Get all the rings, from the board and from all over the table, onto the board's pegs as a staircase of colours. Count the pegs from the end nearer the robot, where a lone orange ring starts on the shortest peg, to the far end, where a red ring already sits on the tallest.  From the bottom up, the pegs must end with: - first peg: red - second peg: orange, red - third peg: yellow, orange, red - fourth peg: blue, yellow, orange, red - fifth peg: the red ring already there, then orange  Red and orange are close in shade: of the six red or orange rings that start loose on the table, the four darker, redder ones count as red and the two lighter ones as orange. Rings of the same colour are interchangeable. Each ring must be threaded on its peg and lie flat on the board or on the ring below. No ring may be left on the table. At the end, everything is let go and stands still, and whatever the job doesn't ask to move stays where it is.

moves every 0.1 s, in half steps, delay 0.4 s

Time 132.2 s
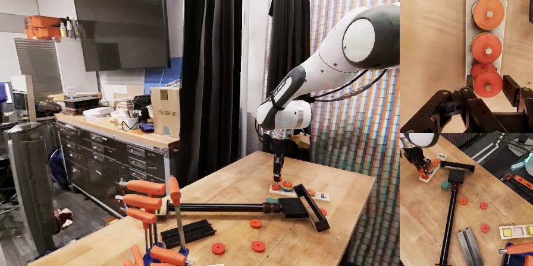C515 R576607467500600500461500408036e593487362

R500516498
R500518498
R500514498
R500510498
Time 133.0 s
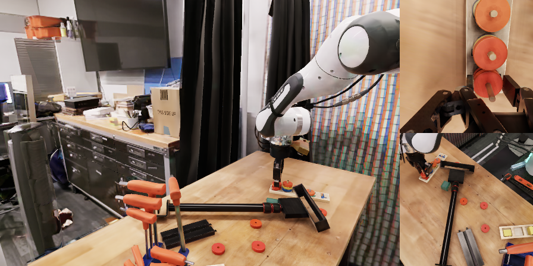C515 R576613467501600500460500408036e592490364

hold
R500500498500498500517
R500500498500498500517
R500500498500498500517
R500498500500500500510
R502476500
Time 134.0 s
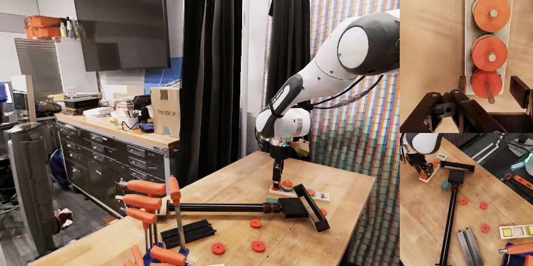C515 R576614467500600500461500408052e592489364

R554420419496484498500
R564444402496482496500
R550468418494486495500
R550480418496486496500
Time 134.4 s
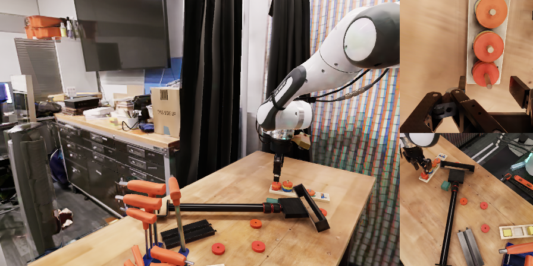C515 R576605467499600502463501407052e594486361

R552486419498484496500
R559490411500480496500
R549488432500484496500
R551490429502484496500
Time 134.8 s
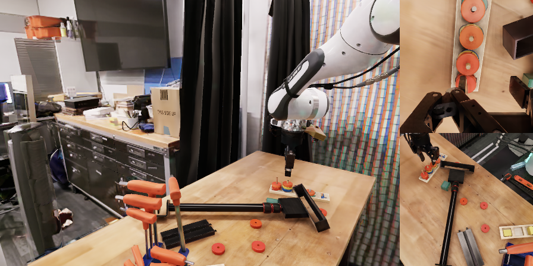C515 R582598458498600501470500405052e598478352

R553494427502484496500
R560498417502482496500
R548496436502486496500
R546510438502486496500
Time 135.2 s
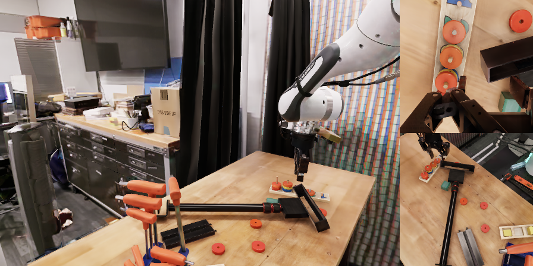C515 R589597447498600499478498402052e602473345

R544522442502486496500
R544532442502486496500
R536526455502488496500
R527526470502492496500
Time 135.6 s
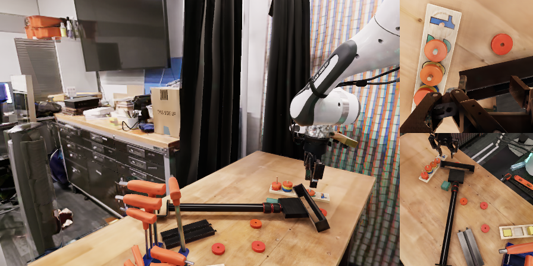C515 R596599437498600499486499401052e605470338

R517526486502494496500
R513526495
R512526501
R510526505
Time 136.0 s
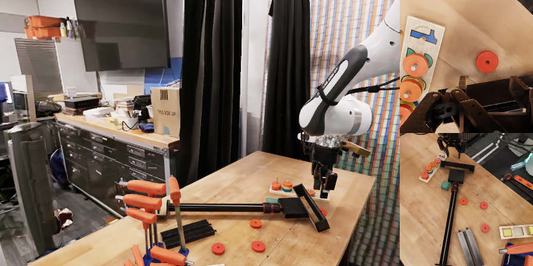C515 R600605429498600499492499400052e606469336

R509522507
R507520507
R507518509
R505520509
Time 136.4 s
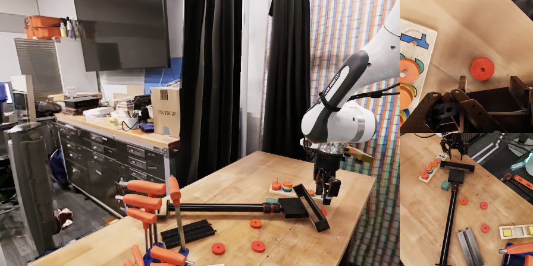C515 R601608427499600500494500400052e606469336

R505520509
R503516506
R503510506
R503504508
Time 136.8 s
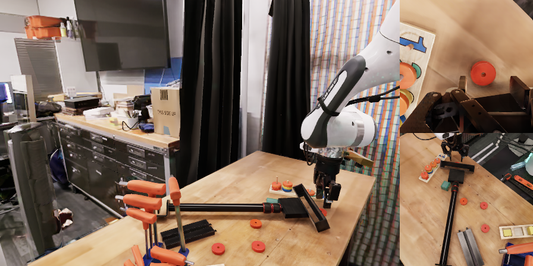C515 R602611427500600500494500400052e605470339

R501500508
R501500508
R501500508
R501500506
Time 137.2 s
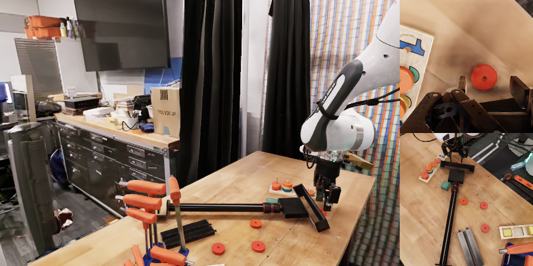C515 R602614427500600500494500400052e605471340

R503500506
R501500506
R501500506
R502500504
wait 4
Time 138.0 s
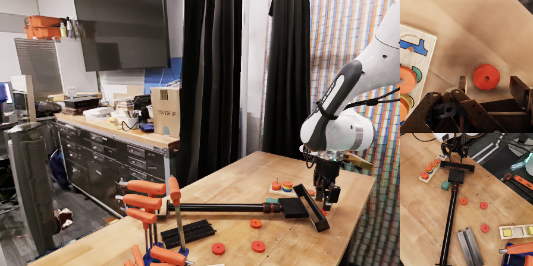C515 R602614428500600500494500400052e605471341

hold
R498508496
R496516496
R496520496
R494522495
R494522497
R494522499
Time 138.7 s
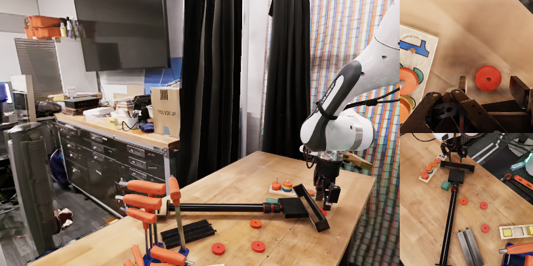C515 R602614428500600500494500400052e605471341

R494522499
R494516499
R494510499
R494504501
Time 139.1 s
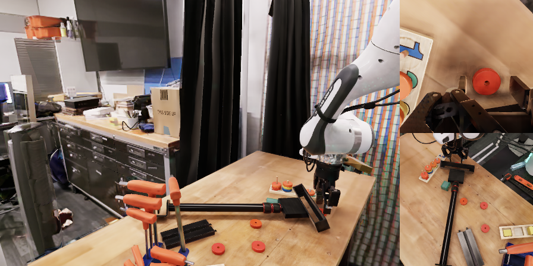C515 R602617427500600499494499400052e604472343

R494502501
R494500499
R496502498
R498502496
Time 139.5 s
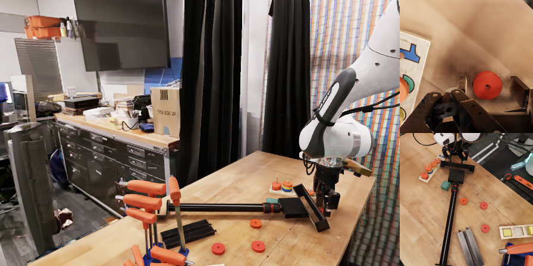C515 R602619427500600499494499400052e604473345

R500502496
R502500496
hold
hold
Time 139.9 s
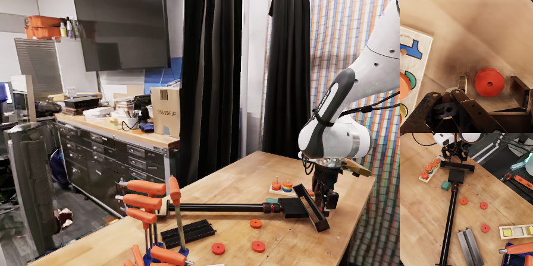C515 R601619428500600500494500400052e603473345

hold
R502498498500500500460
R502498498500500500460
R500498498500500500460
R500498500500500500460
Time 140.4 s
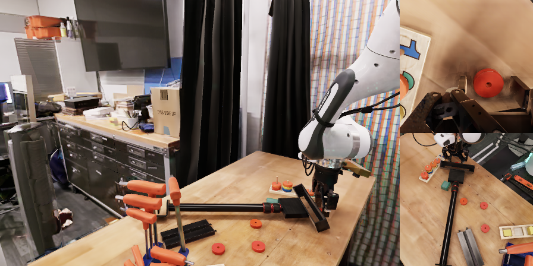C515 R601620427500600500494500400052e603473345

R500498500500500500465
R500498500500500500465
R500498500500500500465
hold
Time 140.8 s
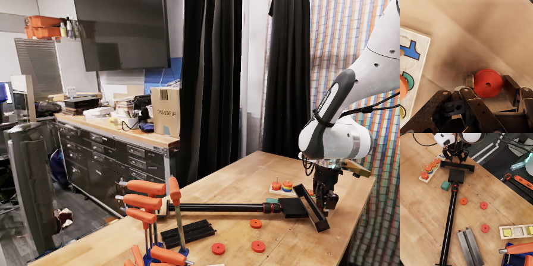C515 R601620427500600500494500400036e604473345

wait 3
R504480500
R508462501
R510442501
R514428497
R524406506496506500490
R533390515496512498490
R540402540496516498490
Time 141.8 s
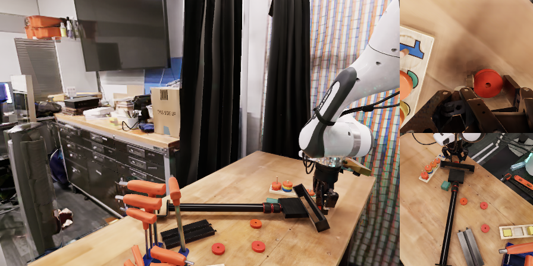C515 R601618428500600501494501400036e604473344

R542422560496516498490
R541446572494516497490
R531474557492512495490
R526510563492514495490
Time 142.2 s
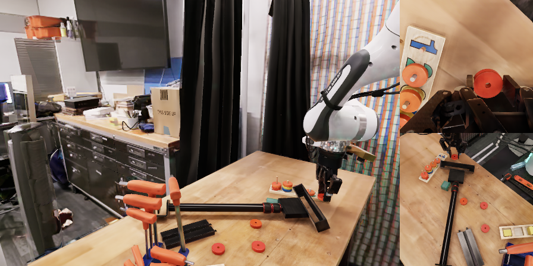C515 R604605430499600502492502400036e607469336

R525540571492514495490
R527556575492516497490
R522550564492514497490
R515556552494512497490
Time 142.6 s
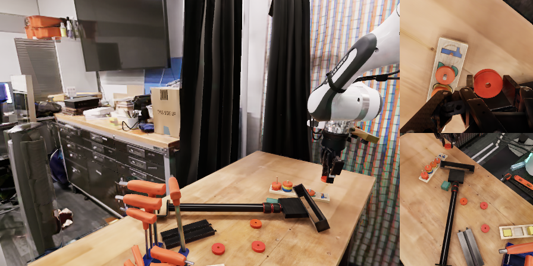C515 R609594438498600503486503401036e608469335

R508554537496512498490
R503552528496512498490
R504548524498512498490
R504542524498510500490
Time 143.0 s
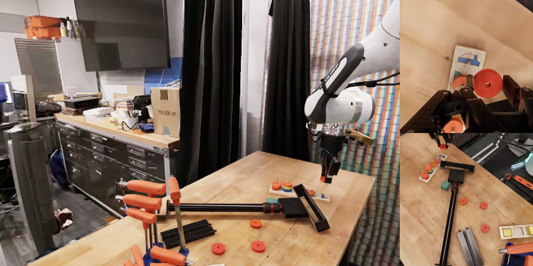C515 R612599445499600502481502402036e607472343

R502534522498508500490
R502530520500506498490
R500528518
R500528516
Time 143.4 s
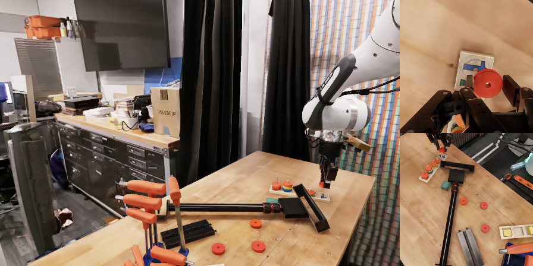C515 R613606448500600500477500403036e606475349

R499530514
R497528514
R497524514
R497518514
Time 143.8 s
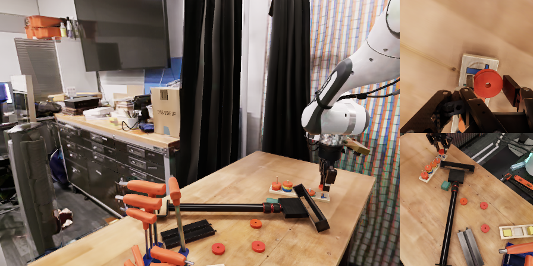C515 R614609449500600500476500403036e606477351

R497514514
R497512514
R497512514
R497510512
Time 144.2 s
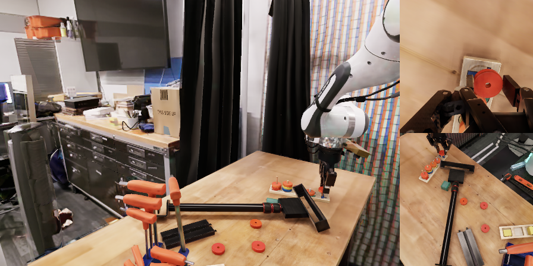C515 R614611449500600500476500403036e606478353

R497508510
R497506506
R498502502
hold
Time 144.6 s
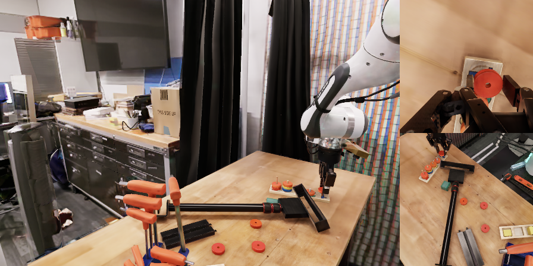C515 R614612449500600500475500403036e605478353

hold
R500496498
R502496498
R502496498
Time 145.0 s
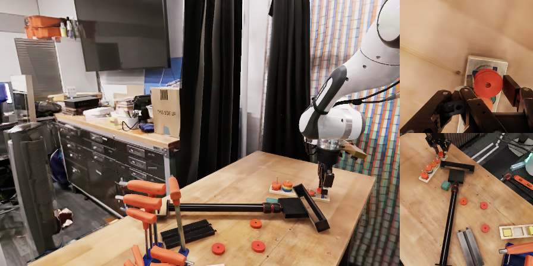C515 R613613451500600500474500403036e605479355

R502496498
R502498496
R500498496
R500498498
R498498498
R500498496
R500498496
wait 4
R498500496
R498500496
R498500496
R500502496
hold
R500504500
hold
R500504502
R500504502
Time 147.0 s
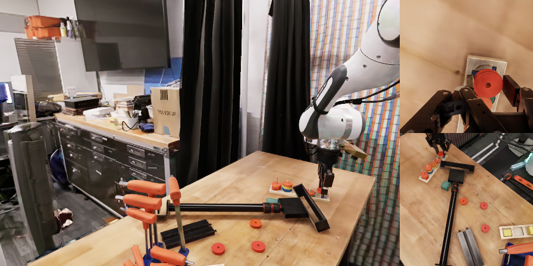C515 R613613450500600500474500403036e605479355

R500506502
R500506502
R500504504
R500504504
R499504506
R499504506
R501506506
R502506504
R502506502
R502506502
R500506500
R500506502
R498506502
R498506504
R498506504
R498506504
R500506504
R500506504
R502504504
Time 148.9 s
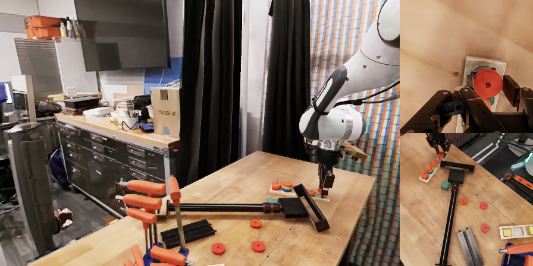C515 R614613450500600500474500403036e605479355

R500504504
R500506504
R500508504
R500510502
R500510502
R500510502
R500510502
R500508502
R502504502
R502498504
R502494504
R502494504
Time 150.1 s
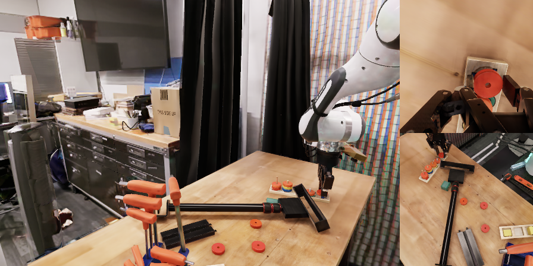C515 R613615450500600500474500403036e605480355

R502494502
R502496500
hold
hold
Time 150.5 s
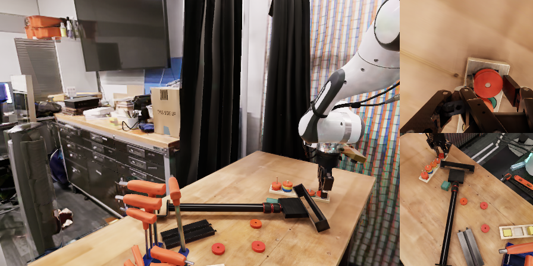C515 R613616450501600500474500403036e605480356

hold
hold
R498502498
R498506498
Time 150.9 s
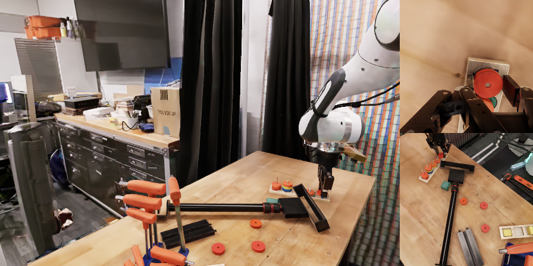C515 R614615451500600501474501403036e605480356

R498504498498500502517
R500504498498500502517
R500504498498500500517
R500504498498500500510
R500478498
R500454498
R496426496498506500500
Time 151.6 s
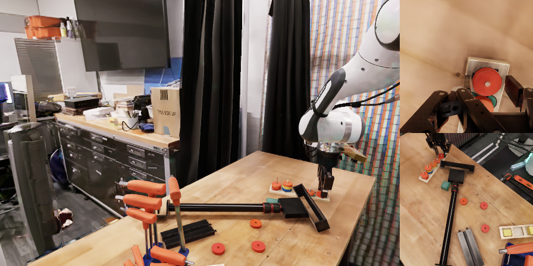C515 R613615451500600501474501403046e605480356

R493404491500512498500
R474406475500522498500
R457416462498530496500
R437438448498538496500
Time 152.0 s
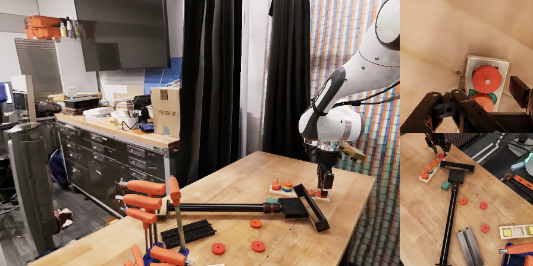C515 R613613451499600500474500403052e605479355

R426458437499542494500
R449478445499532494500
R449486443499534494500
R449490443499540494500
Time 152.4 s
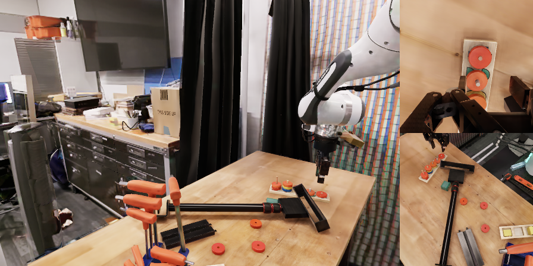C515 R609602451497600500467499405052e606476349

R464492452501532494500
R452492451501536494500
R445492448502542496500
R458494458502534496500
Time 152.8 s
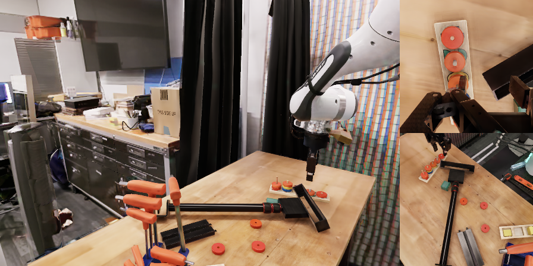C515 R597597445498600499450498413052e604472342

R450494455505538494500
R444496452505544494500
R457496462505536494500
R448496457506538497500
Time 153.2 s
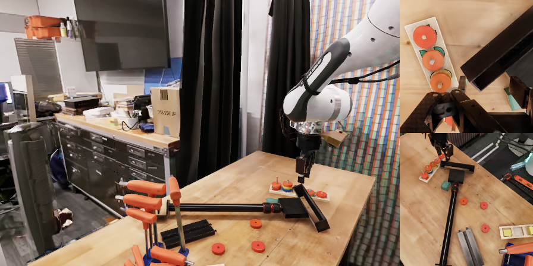C515 R589596439498600498436497423052e602471339

R442496454506544497500
R459498462506536497500
R450498459505538494500
R444498456505544494500
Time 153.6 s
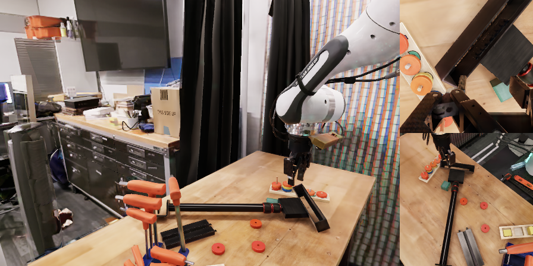C515 R581596435498600497424497435052e601470336

R457498464504536496500
R450498461506538497500
R444498456506542497500
R459498464506534497500
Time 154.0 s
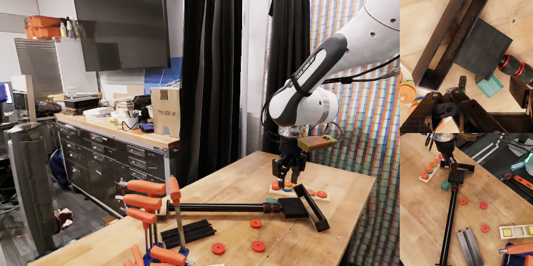C515 R572596430498600497414497449052e600469334

R450502459506534497500
R446504457506540497500
R461504466504532496500
R454510461504532496500
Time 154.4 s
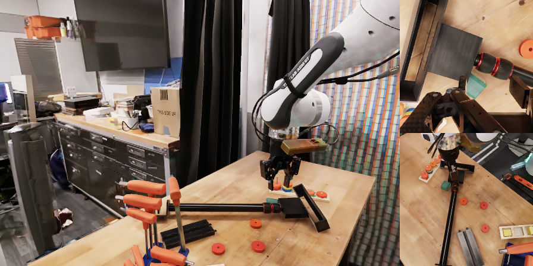C515 R562596425499600497405498469052e599468332

R448516461506536497500
R461514468506528497500
R459530468506528497500
R463542472504528496500
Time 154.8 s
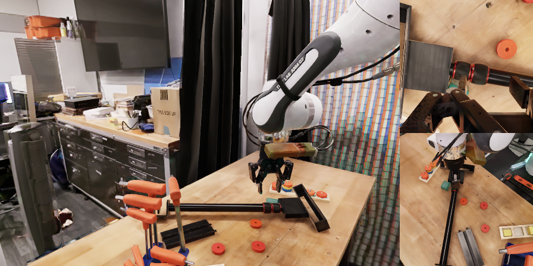C515 R553597420499600497401498484052e597468330

R470544479504524496500
R481552486504518496500
R493552493504512496500
R500550496504510496500
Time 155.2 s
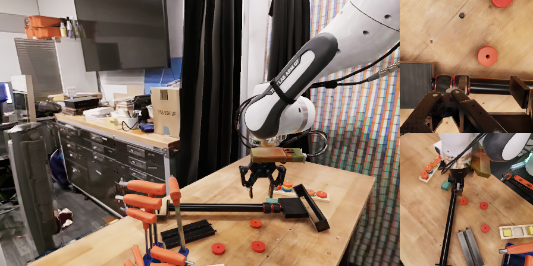C515 R546598415499600498400498496052e596468330

R502546498504508496500
R502538498504508496500
R500528496504506498500
R500524496504506498500
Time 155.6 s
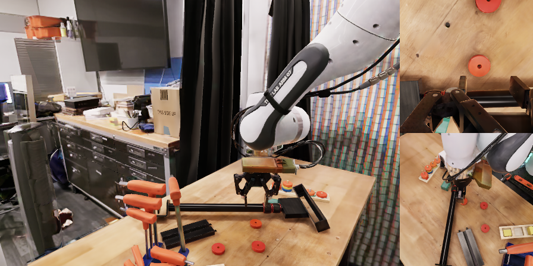C515 R542605413499600498400499505052e593470333

R500522496506504499500
R500524496504504498500
R501526494504504498500
R501524494504504498500
